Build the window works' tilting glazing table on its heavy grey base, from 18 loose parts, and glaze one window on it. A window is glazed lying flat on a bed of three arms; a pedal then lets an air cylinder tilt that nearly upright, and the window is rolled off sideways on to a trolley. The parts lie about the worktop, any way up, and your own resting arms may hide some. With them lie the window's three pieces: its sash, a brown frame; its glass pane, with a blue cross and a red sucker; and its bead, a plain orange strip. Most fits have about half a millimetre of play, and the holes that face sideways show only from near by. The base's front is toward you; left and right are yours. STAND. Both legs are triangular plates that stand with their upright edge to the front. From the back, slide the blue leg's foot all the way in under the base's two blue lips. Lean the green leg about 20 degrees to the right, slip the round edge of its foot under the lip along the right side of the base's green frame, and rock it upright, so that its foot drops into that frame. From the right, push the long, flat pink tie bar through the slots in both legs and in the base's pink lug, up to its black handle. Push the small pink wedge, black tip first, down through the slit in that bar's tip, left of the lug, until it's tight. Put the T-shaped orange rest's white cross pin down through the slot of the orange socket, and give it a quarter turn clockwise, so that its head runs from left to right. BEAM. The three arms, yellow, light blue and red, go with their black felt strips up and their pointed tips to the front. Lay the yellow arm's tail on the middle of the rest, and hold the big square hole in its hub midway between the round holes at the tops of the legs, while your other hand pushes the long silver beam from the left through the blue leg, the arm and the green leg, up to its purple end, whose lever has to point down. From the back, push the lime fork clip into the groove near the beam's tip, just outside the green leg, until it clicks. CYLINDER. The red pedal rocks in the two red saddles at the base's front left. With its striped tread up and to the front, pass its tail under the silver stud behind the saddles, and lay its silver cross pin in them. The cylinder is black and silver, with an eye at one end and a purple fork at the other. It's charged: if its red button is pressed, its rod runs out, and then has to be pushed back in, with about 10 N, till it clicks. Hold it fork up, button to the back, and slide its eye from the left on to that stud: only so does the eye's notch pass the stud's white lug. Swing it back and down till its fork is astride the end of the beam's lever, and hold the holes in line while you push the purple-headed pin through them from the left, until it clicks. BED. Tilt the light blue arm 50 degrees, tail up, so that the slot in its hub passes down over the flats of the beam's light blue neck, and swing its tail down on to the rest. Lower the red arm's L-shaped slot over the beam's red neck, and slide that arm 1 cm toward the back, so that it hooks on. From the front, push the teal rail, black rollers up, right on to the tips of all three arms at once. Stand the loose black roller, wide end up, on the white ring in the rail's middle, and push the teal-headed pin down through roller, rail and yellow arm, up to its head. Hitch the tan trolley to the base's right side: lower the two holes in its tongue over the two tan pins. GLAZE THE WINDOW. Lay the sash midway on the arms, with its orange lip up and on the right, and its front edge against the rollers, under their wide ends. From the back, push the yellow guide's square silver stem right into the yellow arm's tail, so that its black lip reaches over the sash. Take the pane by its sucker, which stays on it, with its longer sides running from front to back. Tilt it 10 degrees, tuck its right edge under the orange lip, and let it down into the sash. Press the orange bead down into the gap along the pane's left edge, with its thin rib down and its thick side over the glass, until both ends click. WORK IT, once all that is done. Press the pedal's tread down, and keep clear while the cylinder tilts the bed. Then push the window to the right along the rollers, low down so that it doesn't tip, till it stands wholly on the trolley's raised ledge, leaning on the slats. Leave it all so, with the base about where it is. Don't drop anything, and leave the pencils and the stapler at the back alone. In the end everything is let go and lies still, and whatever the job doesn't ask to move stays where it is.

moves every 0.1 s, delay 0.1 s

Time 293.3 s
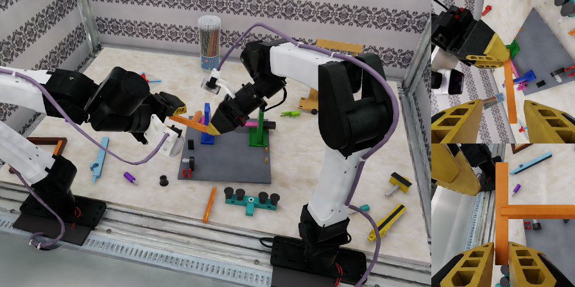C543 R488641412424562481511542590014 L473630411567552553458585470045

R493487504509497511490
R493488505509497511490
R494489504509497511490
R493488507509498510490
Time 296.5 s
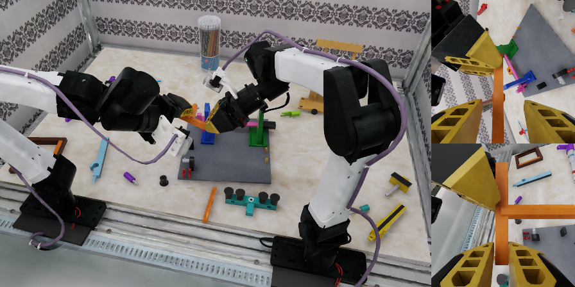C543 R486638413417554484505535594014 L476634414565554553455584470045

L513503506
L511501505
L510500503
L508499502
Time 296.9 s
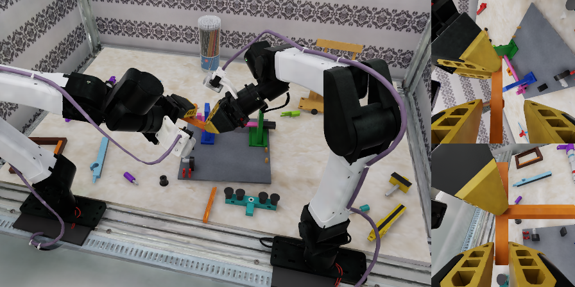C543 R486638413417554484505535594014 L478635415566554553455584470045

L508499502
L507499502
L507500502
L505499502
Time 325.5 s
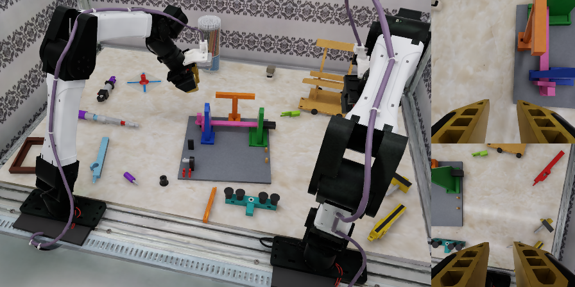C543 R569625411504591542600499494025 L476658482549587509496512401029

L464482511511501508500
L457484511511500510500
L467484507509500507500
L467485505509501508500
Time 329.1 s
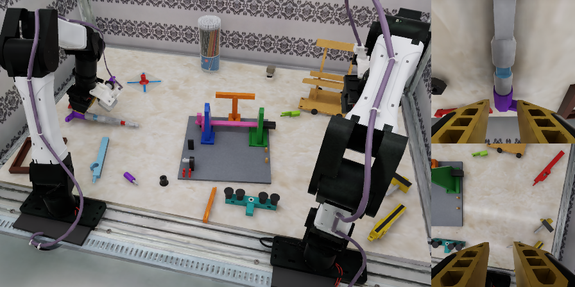C543 R569625411504591542600499494025 L392676476473596504476498403029

L495488503505500502500
L496488503505500502500
L496488503505500502500
L496488503505500502500
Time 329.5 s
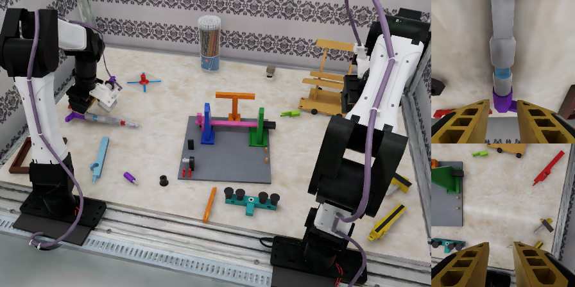C543 R569625411504591542600499494025 L391676476473596505475498403029

L497488502505500501500
L498490502504500501500
L499495502
hold
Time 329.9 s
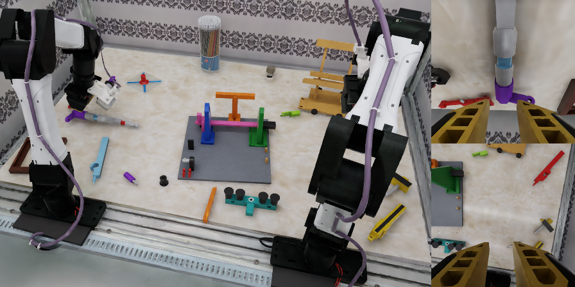C543 R569625411504591542600499494025 L391673477471595510475502403029

hold
hold
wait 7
L499506499499500499520
L498511500499500499520
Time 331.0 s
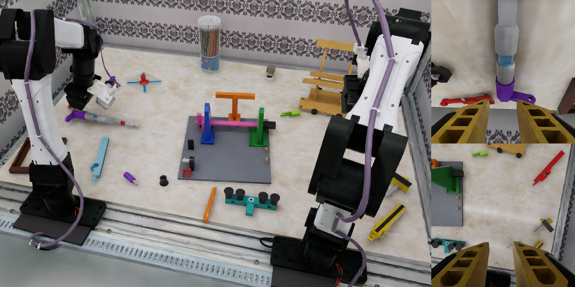C543 R569625411504591542600499494025 L391673477471595510475503403039

L497516500499500499511
L496519501
L497519501
L497518501
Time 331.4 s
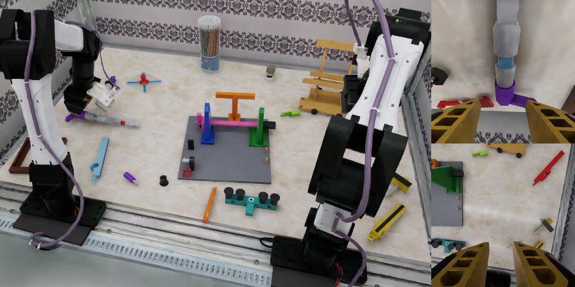C543 R569625411504591542600499494025 L389676477471595510476503403049

L498516500
L498515500
L498515500
L498516500497500499500
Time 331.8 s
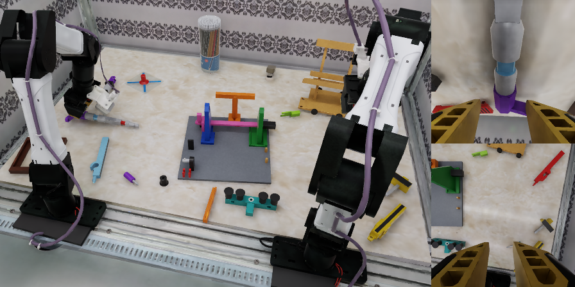C543 R569625411504591542600499494025 L389678478471595511475503403049

L498516499497500499500
L498516499497500499500
L499512498
L500510498
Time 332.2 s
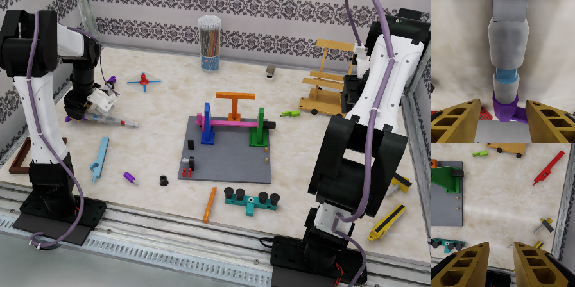C543 R569625411504591542600499494025 L388681478471595510476503403049

L500508498
L500508498
L500508497
L500508497
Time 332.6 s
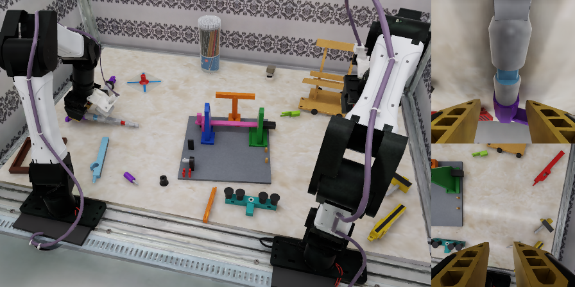C543 R569625411504591542600499494025 L388681478471595510475503403049

L500507497
L501504498
L501502499
hold
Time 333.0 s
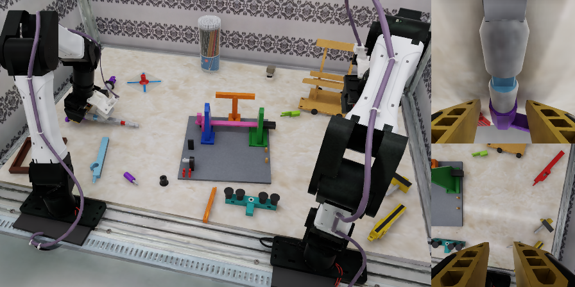C543 R569625411504591542600499494025 L388683478471595508476501403049

hold
L501501500500500499460
L501500500500500499460
L500500500500500500470
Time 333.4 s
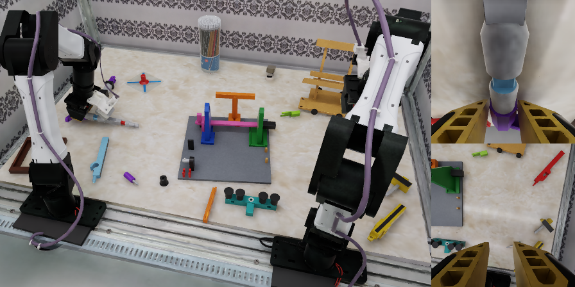C543 R569625411504591542600499494025 L388683478472596508475501403026

L500500500500500500475
L500500500500500500475
L500500500500500500475
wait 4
R497500504503501503518 L500490500
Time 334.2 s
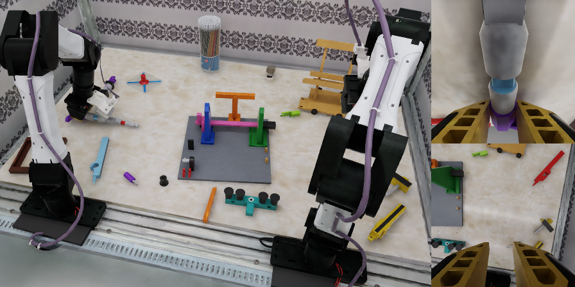C543 R569625411504591542600499494025 L388683478472596508475501403026

R493500507505503505518 L500480500
R487499515510507511510 L500469498
R481498521514511516500 L500459497499500499490
R478495523516512519500 L502447505505500497490
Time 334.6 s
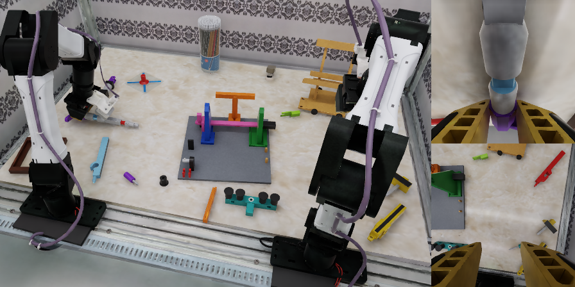C543 R567626413501589545599505489043 L388681477472596505476498403026

R477491524517512520500 L504438511511499496490
R482490521514510517500 L504444511512500496490
R481491519513508517500 L515450512513501494490
R480491518513508518500 L525456514514503492490
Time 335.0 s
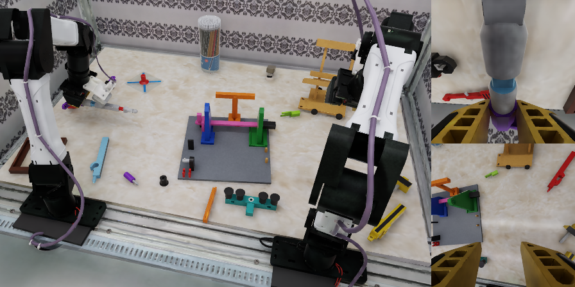C543 R562625419493583555595521479043 L389669480475596514476508403026

R479492517512507518500 L531458515515504492490
R478490516512506519500 L538456520519504490490
R478489516512506520500 L544455525522504489490
R478490515511505520500 L544457527523504489490
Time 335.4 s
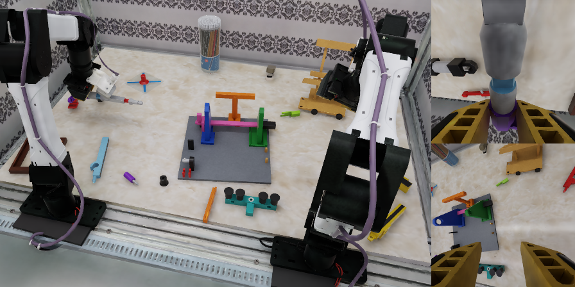C543 R557624422485577562589538474043 L397664482483596522472517405026

R476489514511504520500 L545458528524504488490
R476487513511504521500 L547458527524504487490
R476487512510503521500 L547458524523504487490
R476486510510503521500 L549459520523505486490
